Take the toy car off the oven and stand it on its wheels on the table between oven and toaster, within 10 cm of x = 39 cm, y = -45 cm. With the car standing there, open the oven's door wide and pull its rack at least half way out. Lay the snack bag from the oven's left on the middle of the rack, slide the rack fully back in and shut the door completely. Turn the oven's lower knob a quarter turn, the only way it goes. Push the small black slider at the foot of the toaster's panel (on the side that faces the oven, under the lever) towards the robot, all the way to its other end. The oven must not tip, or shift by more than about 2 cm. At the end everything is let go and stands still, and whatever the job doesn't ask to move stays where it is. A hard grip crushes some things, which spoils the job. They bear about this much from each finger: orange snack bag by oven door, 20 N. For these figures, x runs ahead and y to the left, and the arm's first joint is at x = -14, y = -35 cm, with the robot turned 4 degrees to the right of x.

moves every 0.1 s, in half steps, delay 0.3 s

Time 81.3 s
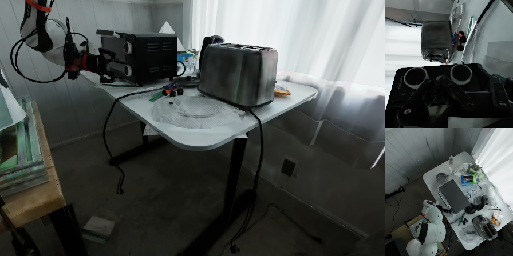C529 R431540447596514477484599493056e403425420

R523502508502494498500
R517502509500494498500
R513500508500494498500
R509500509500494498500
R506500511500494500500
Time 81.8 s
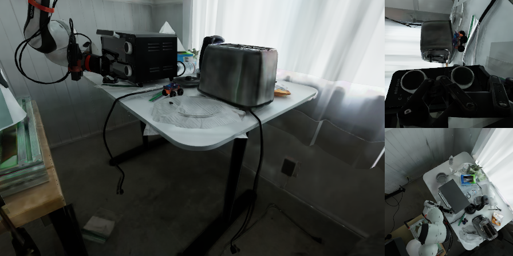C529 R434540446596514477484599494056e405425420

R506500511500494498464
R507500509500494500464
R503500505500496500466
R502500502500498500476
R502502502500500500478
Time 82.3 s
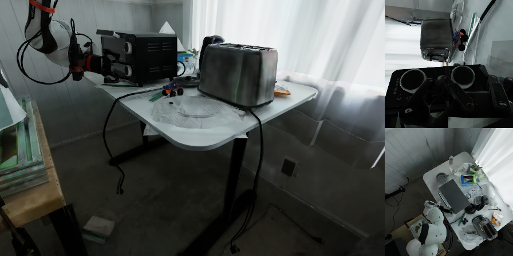C529 R435540447597514479485599494048e405425419

R502502502500500500478
R502502502500500500478
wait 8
R502502502507500505490
R502504502513502510490
R502504500520504517490
R502506500525504522490
R502506500529506525490
R502506500529508525490
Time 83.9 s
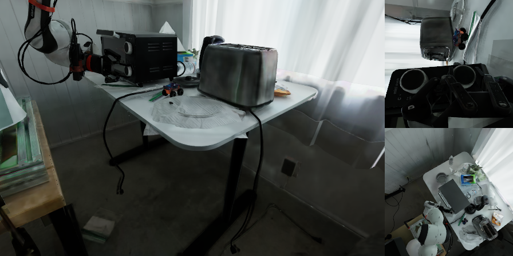C529 R435540447597515480484599495041e405423418

R502506500529508525490
R500506500529508525490
R500506500529510525490
R500506500528510527490
R500506500528510527490
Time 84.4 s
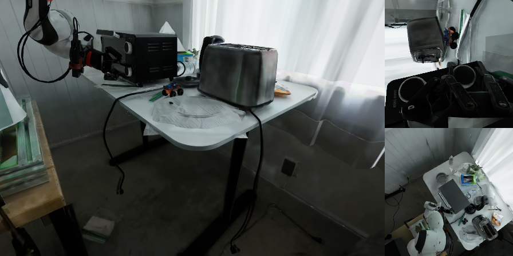C529 R435541447593531482470595510041e405415410

R500506500528510527490
R500506500529510525490
R500506500529510525490
R500506500529510525490
R500506500529510525490
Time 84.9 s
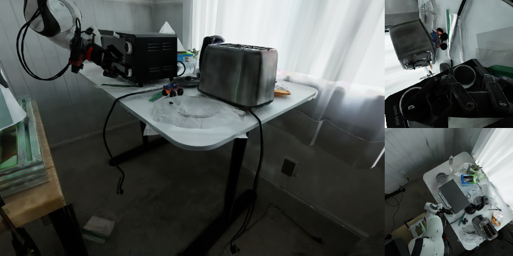C529 R435541447587546485458587525041e404407400

R500506500529510525490
R500506500529510525490
R500506500529508523490
R500506502527508522490
R500506502527508522490
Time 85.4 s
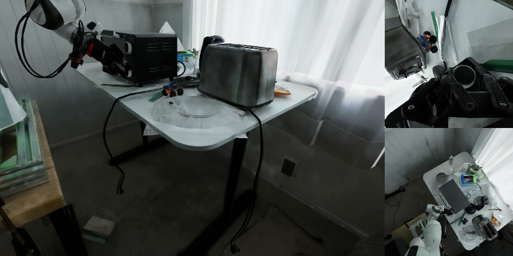C529 R435542447579560490447575539041e400400392

R500506502527508522490
R500506502529508523490
R500506502529508523490
R500506502527510522490
R500504502527510520490
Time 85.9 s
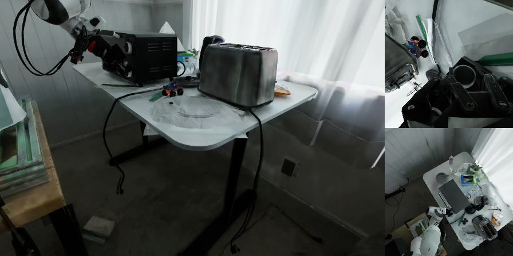C529 R434543447570572498439560551041e395396385

R500504502527510520490
R500504502527510520490
R500504502527512522490
R500504502527512522490
R500504502525512522490
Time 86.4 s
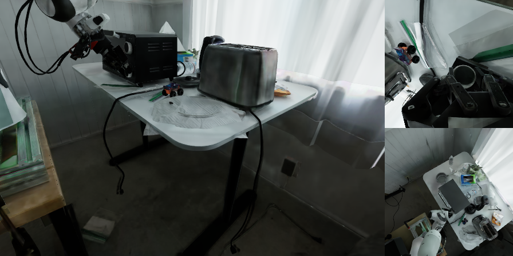C529 R434543448560580507433545559041e392394381

R500504502525512520490
R500504502525512520490
R500506502525512520490
R500506502527514522490
R500506502527514522490
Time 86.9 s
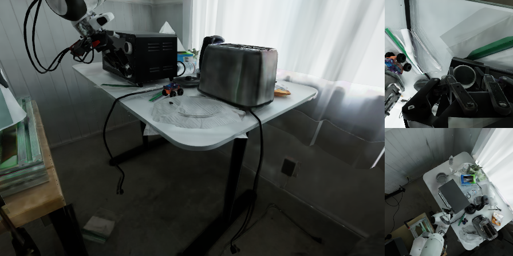C529 R434543448549585518430526566041e392393378

R500506502525514524490
R500506502523514524490
R502506502515514519490
R502504500510512512490
R502504500507512507490
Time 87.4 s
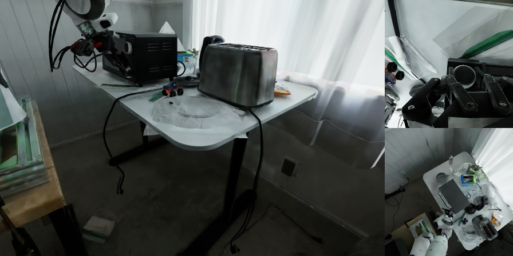C529 R433544448538587531429506570041e396394377

R502504500505512505490
R502504500505512505490
R502504500505512505490
R502504500505512505490
R502504500504512503490
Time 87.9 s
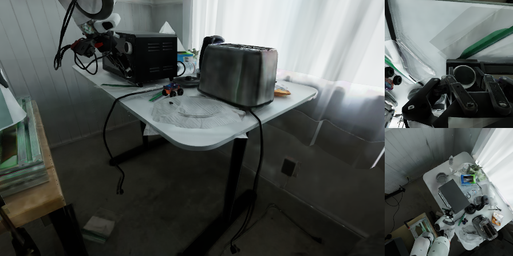C529 R433544448535588533429502571041e399395376

R504504501504510503490
R504504501502506500490
R504504501
R504504501
R504504501
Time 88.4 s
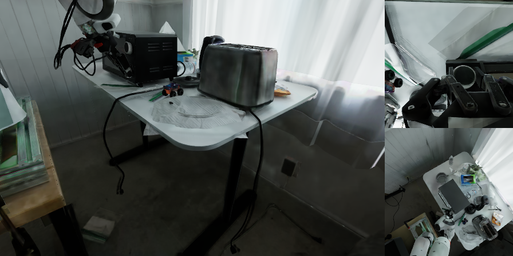C529 R433544448534588533432499573041e399395376

R504504501500502498518
R504504501500500498518
R504504501498500498518
R501502504498496498511
R496498510498494498500
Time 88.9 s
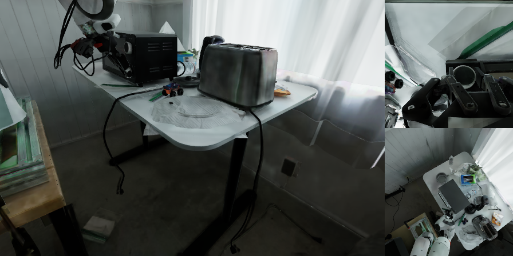C529 R433544448534588533434498575048e399395376

R496496510498494498500
R498496510499494496500
R498496510
R498496510
R497496508
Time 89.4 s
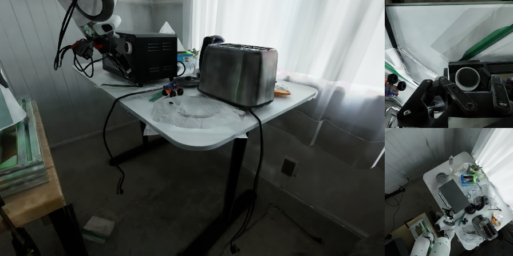C529 R434545447534588532434498575059e400395376

R499496504
hold
R495484491
R487472482
R484442457
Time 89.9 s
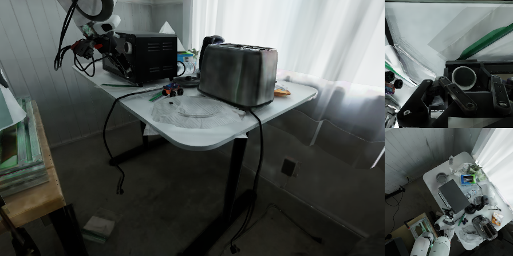C529 R433545449535588533433499574059e399395376

R482416434
R517394405498504498484
R552382385497506493484
R586380380499514494479e400476417
R605382375500520498489e432484416
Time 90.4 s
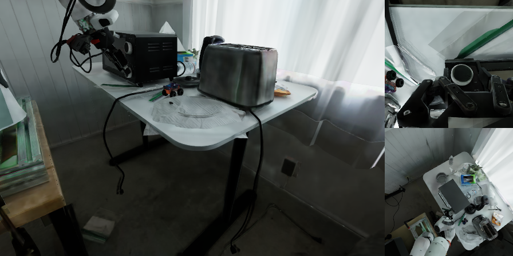C529 R431538444532589534431497573056e391392374

R612396378500528500488e455490438
R613412388500528502495
R583438420498522502494
R557460444497516504500
R530480462497510504500
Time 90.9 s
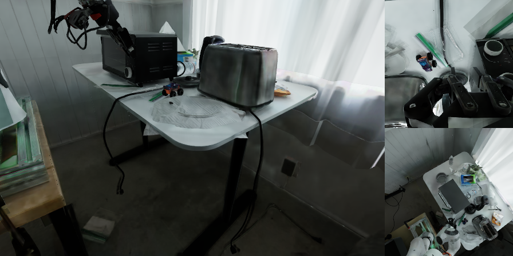C529 R448521428538587531440499580033e378389367

R512492474495506505500e494500513
R501500478495504505500e494500513
R497502481495504505500
R497502481497502506500
R497500483
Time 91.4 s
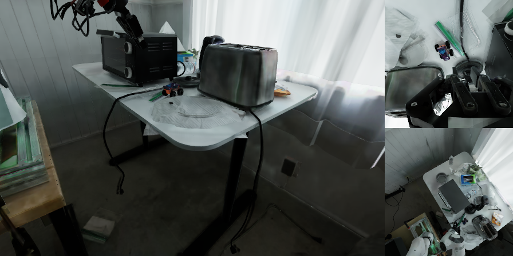C529 R458514421542587528446499584029e376389365

R498500486
R500498490
R501498496
hold
hold
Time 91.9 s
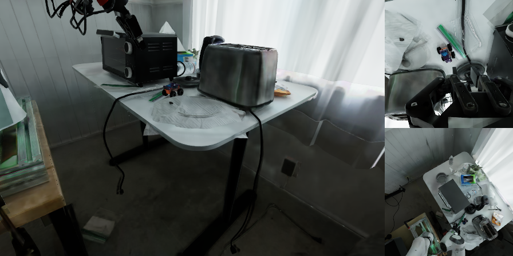C529 R457514419540588526447499585029e376389366

hold
hold
Re498500500
R501500504500498498500e498500502
R505500509499496496500e500500502
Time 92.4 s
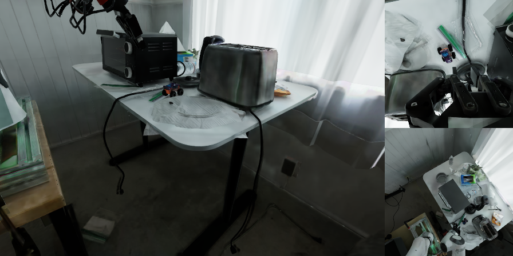C529 R457514419539588526447499585029e376389366

R510500512499494494500e504500503
R515500519497490491500e508500503
R524498526498488488500e512500504
R529500535498484486500e515502504
R534502542497482483500e521502505
R535506546497480481500e529502509
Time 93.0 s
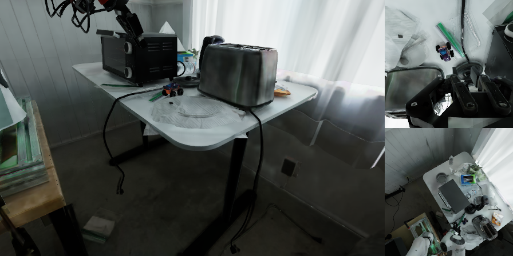C529 R458513422541587527443501582029e376389367

R541508549495480481500e533502509
R544508554493478479500e539504510
R546506558491476478500e541504510
R550506556490476476500e545504511
R555508551488476476500e547506509
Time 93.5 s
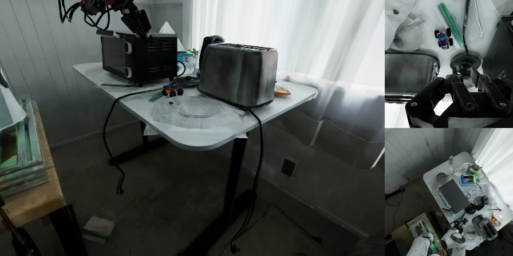C529 R464511429547583531434510575029e377389367

R557508549486476475500e549506510
R557508551484476475500e551508512
R558508556482476473500e553508512
R558508554480476473500e553508512
R559510550476476474500e552510514
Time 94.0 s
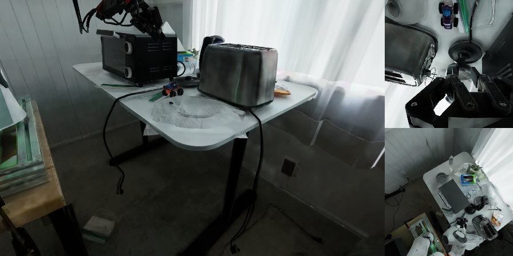C529 R472508439555577533426525562029e382390369

R557510551474476474500e552510514
R557512549472478473500e552512514
R556514543470478475500e552512514
R557516539467480477500e552514514
R555518535465480478500e554514517
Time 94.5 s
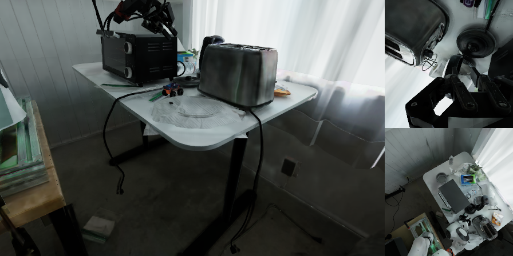C529 R482506447563571532424546546029e387391371

R552522532463482480500e554516517
R550524530462482482500e552516516
R546528528460484484500e552518516
R543530521457484487500e552518516
R540532516457484489500e550520516
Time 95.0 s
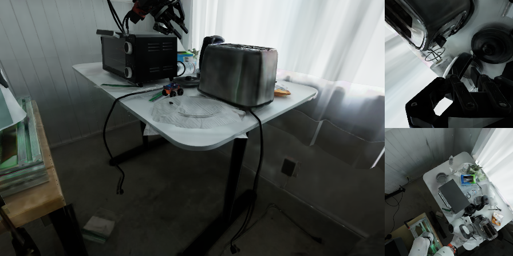C529 R491505452569568527427563527029e393392372

R537536512457484493500e550520514
R536538506456486495500e550520514
R532540503456486499500e548520514
R526542500455486501500e548522514
R522544499457486503500e546522513
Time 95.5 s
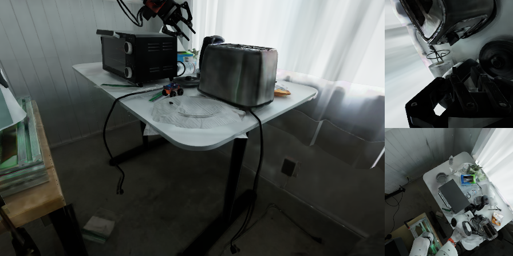C529 R499507455572567516432573500029e399394374

R516546499459486506500e545522513
R513548496458486508500e543522513
R509548495460486510500e543522513
R505548495462488510500e541522512
R501546494464488513500e539520512
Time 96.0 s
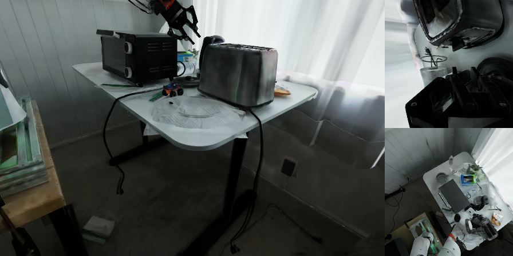C529 R503510454570571507432570477029e404396375

R499546494466488513500e537520512
R497544493468488513500e535520512
R495544493472490514500e533520511
R493542493474490512500e531518511
R491540493476492512500e529518511
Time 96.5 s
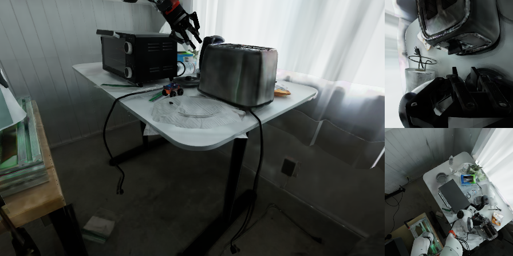C529 R504515453566576497432558455029e409399377

R491538494478494511500e525516510
R491534494482496509500e523516510
R490532496485496508500e521514507
R490528496487498506500e519512507
R492526497489500504500e517510507
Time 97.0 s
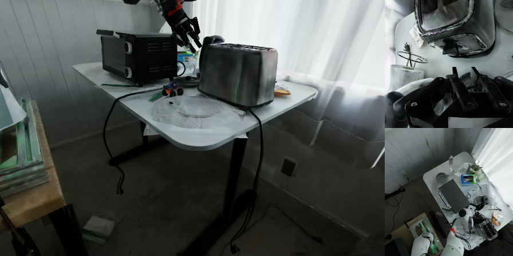C529 R504518452561579493432548445029e411400377

R492522497491502505500
R494522497493502503500
R492522497493502503500
R494520499495502503500
R496514499
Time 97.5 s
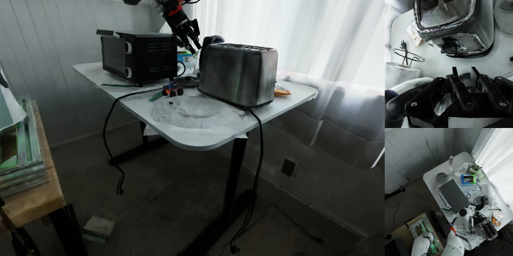C529 R503519452560579491432545442029e412401377

R500506502
hold
hold
R498496502
R498498500
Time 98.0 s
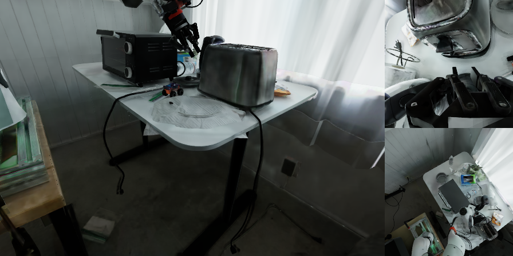C529 R503522451559580489431543442029e414402378

R498498500
hold
hold
hold
hold
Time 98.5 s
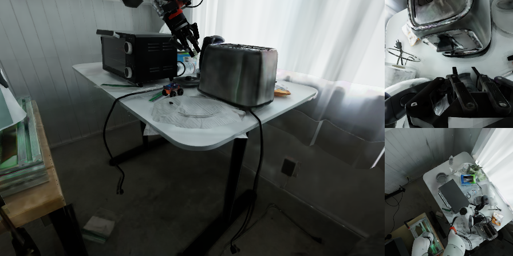C529 R503522452559580489431542442029e415402378

hold
R512510498498502498500
R525520498499504496500
R542540501499504492500
R558558505500506490500
R569572509500506490500
R573580511500506490500
R569580515502506490500
R563580514504504490500
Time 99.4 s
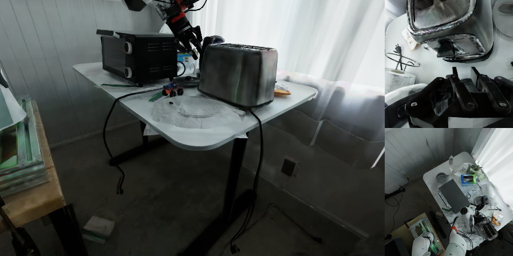C529 R507525450560578485431543442029e418405380

R544558515503502492500
R536554514505502495500
R533546511505502495500
R529542511505500495500
R527540506503500494500
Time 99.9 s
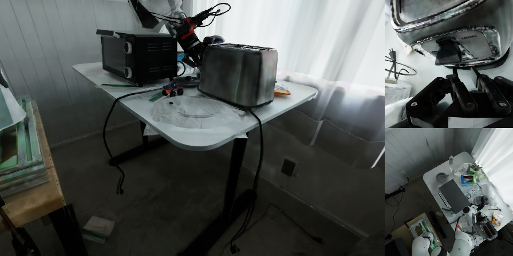C529 R517539450562577482430543443029e428415383

R525538506503500494500
R523532506505500495500
R521526507505500495500
R521524507505500495500
R521522507505500495500
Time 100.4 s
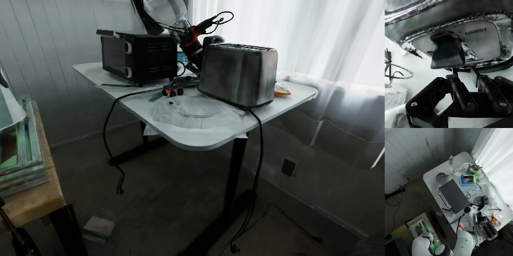C529 R520544449562577482430543444029e432419384

R521524505505498495500
R517522505505498495500
R513518506505498495500
R511514510505500495500
R508512511507500495500
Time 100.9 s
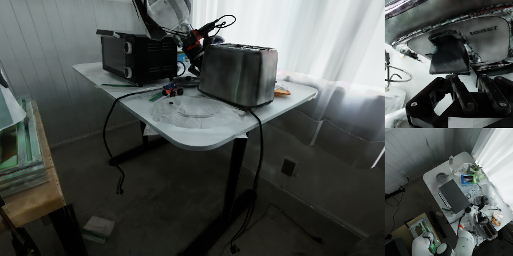C529 R522547448562576481430544443029e434421385

R507510509507500495500
R507510509505498497500
R505510507
R503508507
R503506507
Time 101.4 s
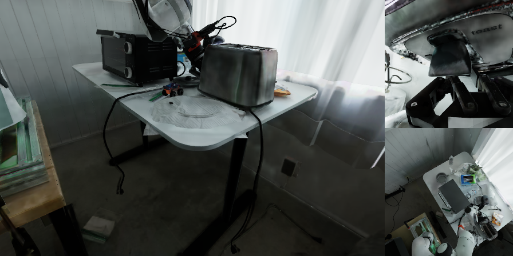C529 R523547449563575482430545444029e434422385

R501502504
hold
hold
hold
hold
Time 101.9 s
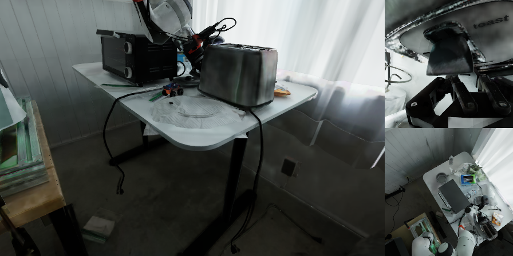C529 R524549450564575483431546444029e435423385

hold
R487498490
R479498480
R466498472
R457496463
R463490466
R461488462
R461488462
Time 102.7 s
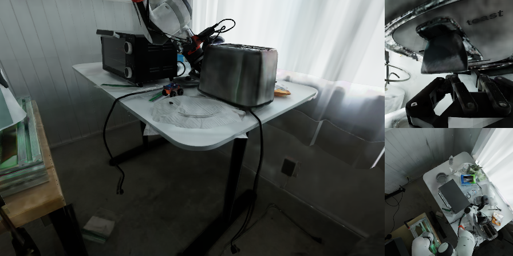C529 R522550449564575484431546444029e435423385

R464488460
R467486462
R469486465
R469486465
R471486465
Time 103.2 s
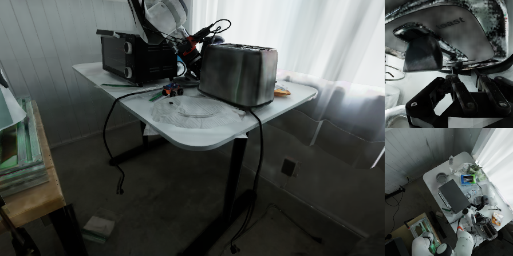C529 R518550446564575484431546444029e433420384

R471486465
R475486468
R478486472
R484486475
R487486478
